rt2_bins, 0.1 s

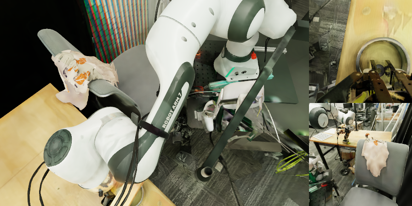R 410 618 4, -32 14 -94, 47 88 -3, 19. Camera 336 652 686, 2 -46 -89, -100 -7 1

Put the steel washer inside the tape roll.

0 128 128 127 128 128 128 245
